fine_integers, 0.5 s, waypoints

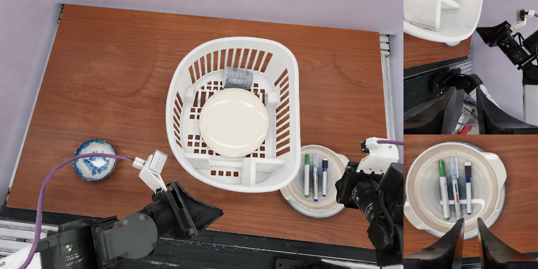R 235 -338 129, 59 -7 -80, -4 -100 6, 19. L 136 -18 245, 51 -73 -46, 16 -44 88, 28. Camera 144 3 778, 26 3 -96, 11 -99 0
23493,-33797,12874,29178,-271,9587,1932,13649,-1752,24459,20162,4998,4616,2776

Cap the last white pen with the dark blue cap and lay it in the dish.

23411,-33801,12601,29249,-271,9427,1836,13645,-1742,24489,20157,5011,4610,2766
